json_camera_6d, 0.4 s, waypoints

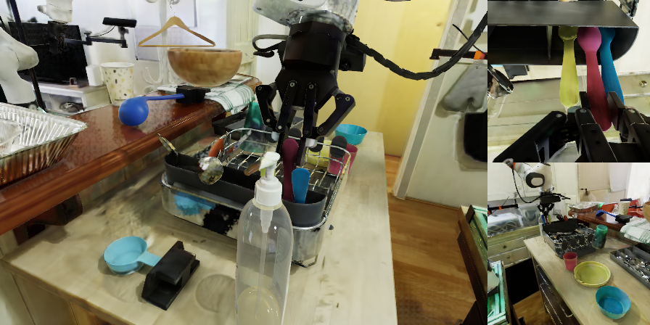R 64 -11 385, -20 98 9, 88 22 -42, 21. Camera 390, 3 -90 -44
{"arm": {"position": [0.064, -0.011, 0.385], "rotation": [0.427, 0.006, 0.904, 0.882, 0.217, -0.418], "gripper": 0.021}}

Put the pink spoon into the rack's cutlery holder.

{"arm": {"position": [0.058, 0.004, 0.390], "rotation": [0.413, 0.034, 0.910, 0.882, 0.235, -0.408], "gripper": 0.000}}
